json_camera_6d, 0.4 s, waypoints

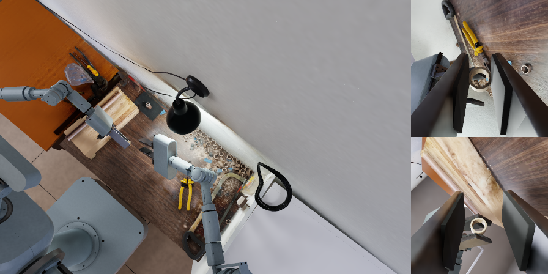R -250 32 1249, -73 -32 61, -5 91 41, 33. L -321 25 1240, 63 67 39, -22 -33 92, 18. Camera 1382, 2 -21 -98
{"right": {"position": [-0.250, 0.032, 1.249], "rotation": [0.680, -0.267, 0.682, -0.053, 0.911, 0.410], "gripper": 0.033}, "left": {"position": [-0.321, 0.025, 1.240], "rotation": [-0.743, 0.667, 0.059, -0.222, -0.329, 0.918], "gripper": 0.018}}

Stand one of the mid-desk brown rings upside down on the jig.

{"right": {"position": [-0.239, 0.033, 1.255], "rotation": [0.718, -0.303, 0.627, 0.005, 0.903, 0.430], "gripper": 0.033}, "left": {"position": [-0.337, 0.006, 1.242], "rotation": [-0.638, 0.744, -0.198, -0.449, -0.150, 0.881], "gripper": 0.012}}
